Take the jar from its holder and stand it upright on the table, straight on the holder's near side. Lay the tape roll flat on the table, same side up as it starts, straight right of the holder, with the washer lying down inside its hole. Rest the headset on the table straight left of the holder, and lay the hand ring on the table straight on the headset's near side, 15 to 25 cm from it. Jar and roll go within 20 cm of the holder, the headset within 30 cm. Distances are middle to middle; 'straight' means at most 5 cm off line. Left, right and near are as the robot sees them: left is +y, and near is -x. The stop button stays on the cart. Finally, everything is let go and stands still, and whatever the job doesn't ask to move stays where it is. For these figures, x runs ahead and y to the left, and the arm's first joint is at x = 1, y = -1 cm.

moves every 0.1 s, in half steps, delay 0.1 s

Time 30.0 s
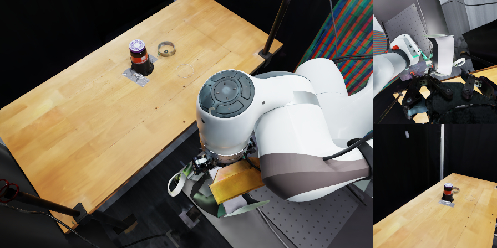C561 R522649304512599506407514467087e630557316

R496488484
R495490491
R493492497
R494498501
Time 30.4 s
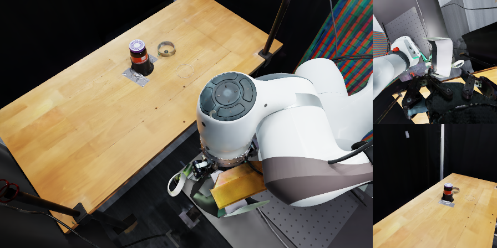C561 R522647301512599505407513466087e630557315

R496500503
hold
hold
hold
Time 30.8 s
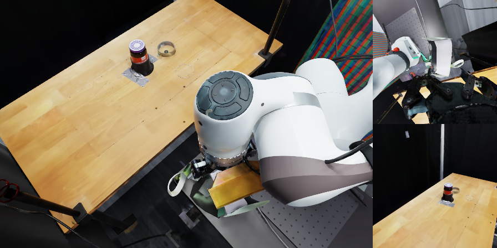C561 R522647301513599505407514467087e629557315

hold
hold
hold
R503522495
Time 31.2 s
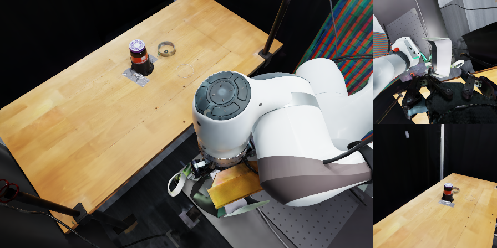C561 R522647301514599505407514467087e629556315

R507546491
R509566493
R508582499
R509584505
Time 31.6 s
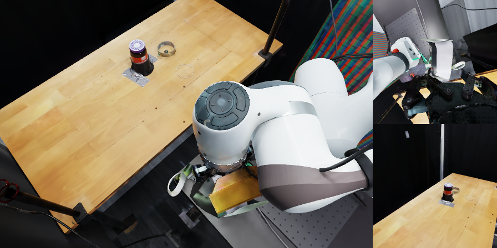C561 R523651300515599505407515466087e628556314

R511582506
R509562505
R511554506e505502505
R513548504e511506506
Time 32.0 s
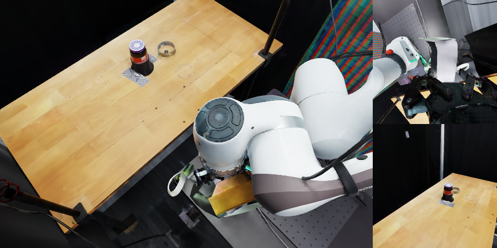C561 R524661300516599505407516467087e626554313

R515544506499500506500
R510536511501500506500
R508532511501500506500
R503530508499498508500
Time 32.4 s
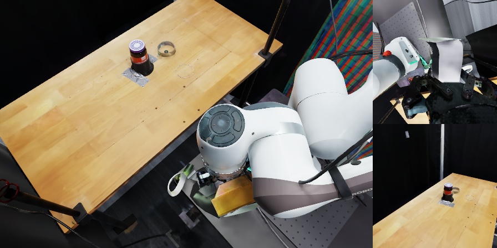C561 R526666300516599505407517467087e625554313

R503532506499498508500
R503532506499498506500
R505532505e504502501
R505532503e502502500
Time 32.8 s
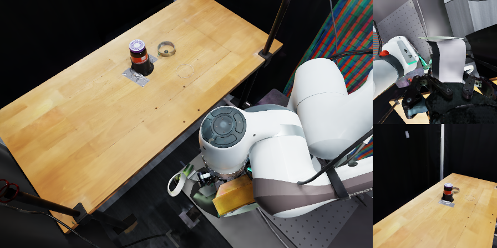C561 R527668301516599505407516467087e625554313

R501526506
R498520510501500506500
R496516511501500506500
R496514511
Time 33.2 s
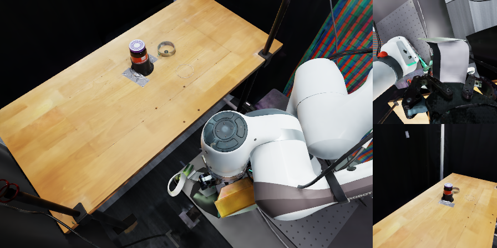C561 R528670300516599505407516466087e625554312

R496512511
R496512511
R497510508
R499508506501500504460
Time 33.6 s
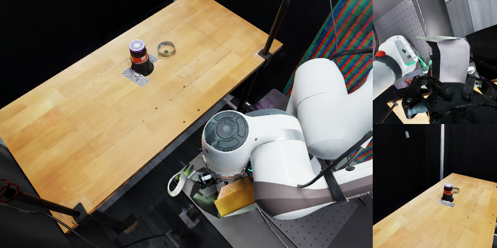C561 R527671301514599505407515466087e625554312

R500504502500500502460
R502500498500500500460
R502500500500500500460
R502500500500500500460
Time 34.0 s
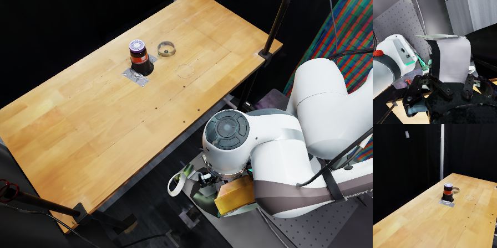C561 R527672302513599505407514466083e625554312

R502500500500500500460
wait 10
R502466500
R502430500
R495374505
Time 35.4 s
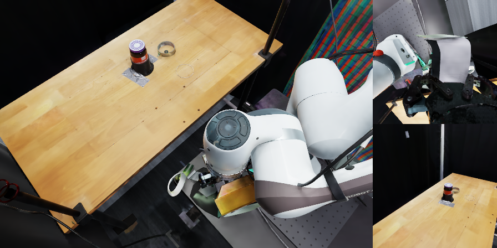C561 R527671302513599505407514466082e627555313

R485326508502498502460
R440316535503490504460
R404326563505484503460
R369384598506478499490e387434446
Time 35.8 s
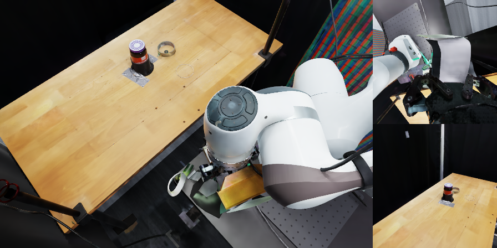C561 R525654303513599505408514462081e631559313

R348436621505476491490e331402450
R335480631504474487490
R323504631504472485490
R317512628502470486490
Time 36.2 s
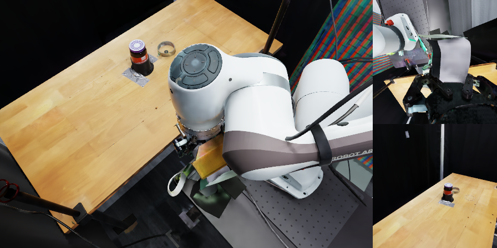C561 R508646319510599511414514452081e617551308

R312514625500468488490
R310512625501468490490
R309512629501468490490
R308512636501470492490
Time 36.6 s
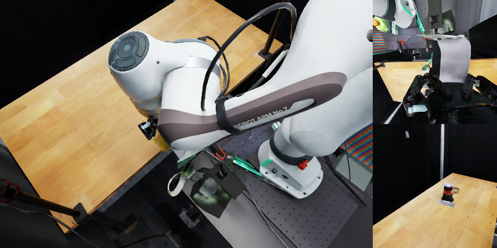C561 R485652336513598516423520439081e587540315

R308512638501470494490
R307512642501470494490
R307512646503470495490
R308512650503470495490
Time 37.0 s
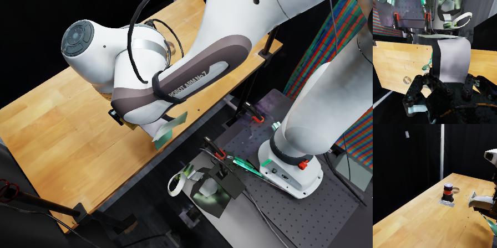C561 R462657352513597519435523427081e561540330

R310514653503470495490
R313512657505470495490
R317512660505472493490
R329514655507474493490
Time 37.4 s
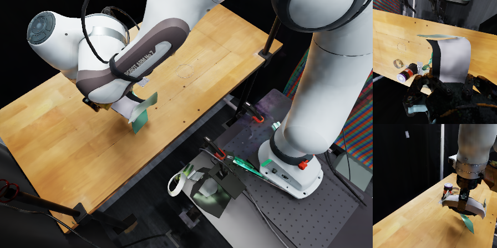C561 R438663368510597522449524417081e540549345

R338516647507476493490
R356530634507478495490
R369538624507482495490
R395560611507486495490
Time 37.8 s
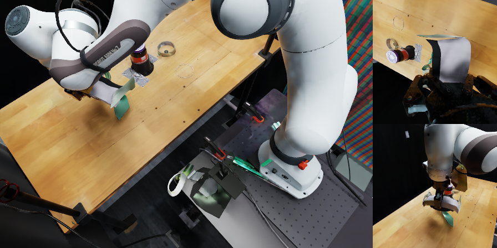C561 R417670383509597524462526411081e524565356

R415578597509490495490
R441590581510496497490
R460594569508500499490
R469572561508500501490
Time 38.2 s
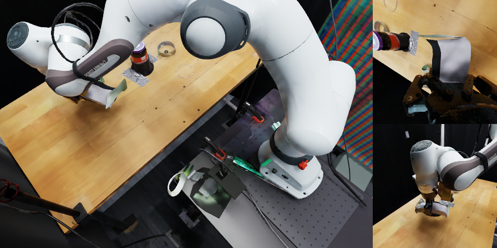C561 R408687390510596525468527409081e513580359

R473548561508502503490
R475522560511502504490
R477508560511504504490
R480498556509504505490
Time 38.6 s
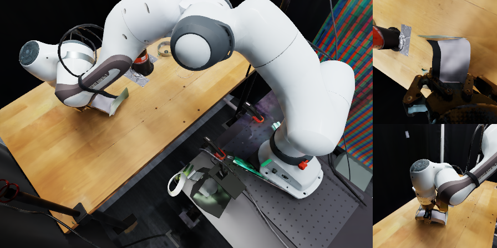C561 R407700390511596525469527409081e509589360

R484502555509504505490
R486506553507504503490
R486510553507504503490
R488508552507504503490
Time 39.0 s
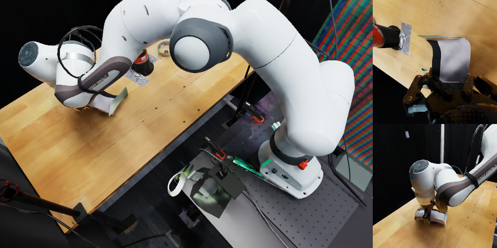C561 R406700391510596526469528409081e508590360

R489508552507504503490
R489508550507506503490
R491508550507506503490
R491508550505506503490
R491508550505506503490
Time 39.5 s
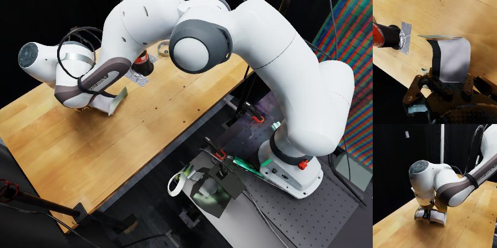C561 R405700391510596526469528409081e508590360

R493506546505504503490
R495506535
R499504518500502502514
R501502508500502500507
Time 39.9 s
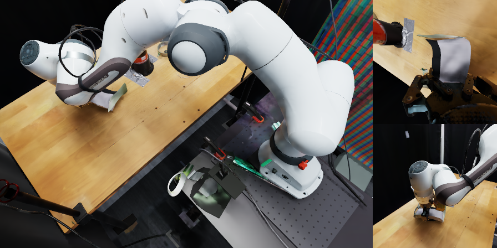C561 R404701396509595529468530410081e507593360

R500500500500500500507
R500500500
R498490500
R500484500
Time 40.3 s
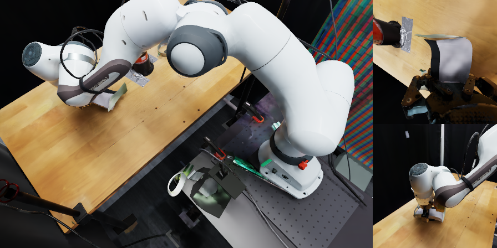C561 R404703397510595528468530410088e507594360

R500484500
R494452489
R491420477
R491370455500502500500
R498332432500504498500
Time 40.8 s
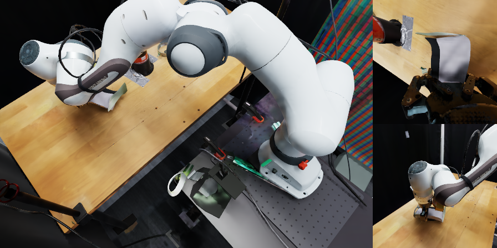C561 R402700396508595529467530410088e507592360

R537334410493526497460
R578354396488544500460
R618410398484562500460
R652456407482570501468
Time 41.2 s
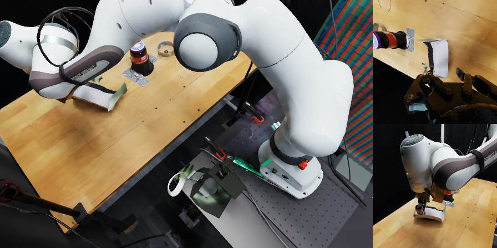C561 R401679385508597525456526414069e511582355

R672488416480574501478
R678500419480576503488
R680502419481578505500
R682498417483578507500
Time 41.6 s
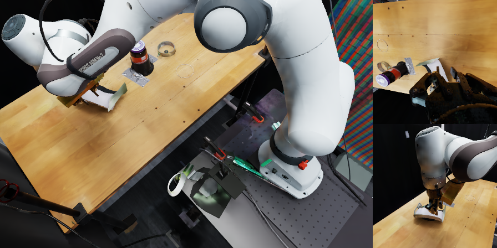C561 R417678374512599511427516434042e520567354

R681494415485578506500
R681492413485578506500
R681492415485578506500
R682494417485578506500
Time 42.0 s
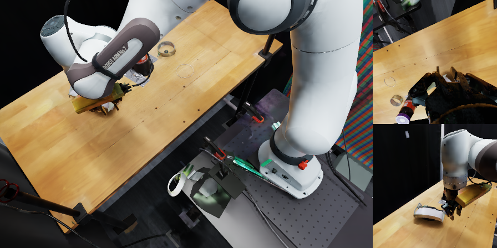C561 R436680362509599495406507466042e533555351

R680496421487578506500
R681498423487578506500
R683500423489578506500
R685504422488578504500
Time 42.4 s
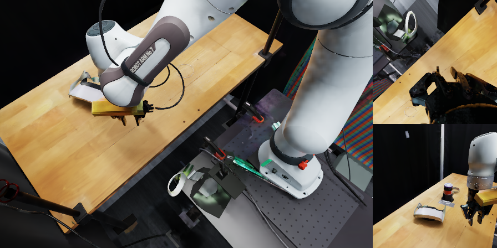C561 R455681350501598482400502503042e547545343

R695516421492572503500
R700528418494566503500
R689538422500548502500
R674544430504530501500
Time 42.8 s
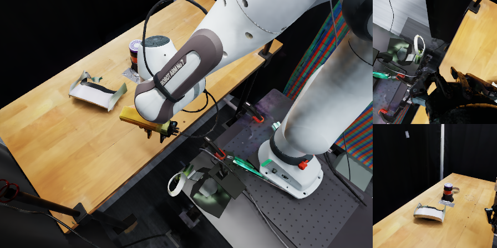C561 R476685337491596474408502538042e561539332

R640538451506514501500
R612532467506506501500
R575518487506502501500
R550508499
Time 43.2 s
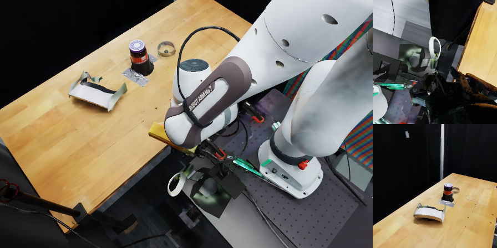C561 R493691327488596475412502547042e569538325

R533502505
R527500506
R527500506
R527500506
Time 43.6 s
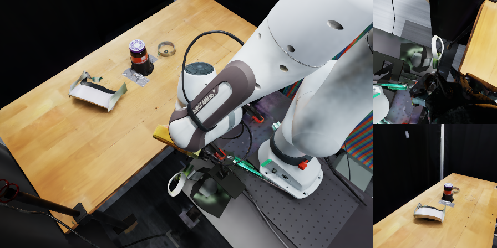C561 R495691327488596476412501548042e570538324

R525498504
R519498505
R510496502
R504498501
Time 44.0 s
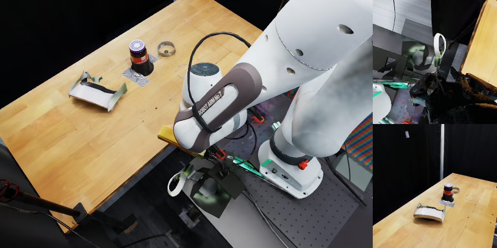C561 R498691327488597477412500547042e572538323

hold
hold
R498502498
R498502498
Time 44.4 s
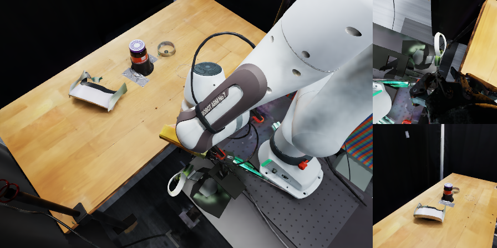C561 R499691327487597478412499547042e573538322

R498502498
R498502498
R498502498
R498502498
R498502498
R499518492495502491500
R502534486490506485500
R503550479487508478500
R503562477486512474500
R498570476486510476500
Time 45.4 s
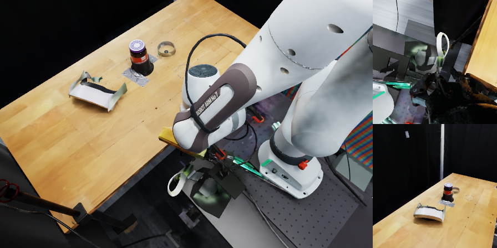C561 R501695325493596474413506548042e568538325

R496568476489510481500
R493558483494508487500
R490552489499506492500
R489544492
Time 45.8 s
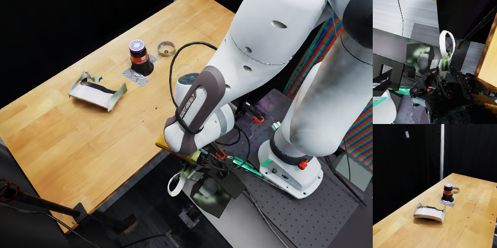C561 R502703322501595468415517550042e555541331

R489536494
R489530494
R491526495
R491524495
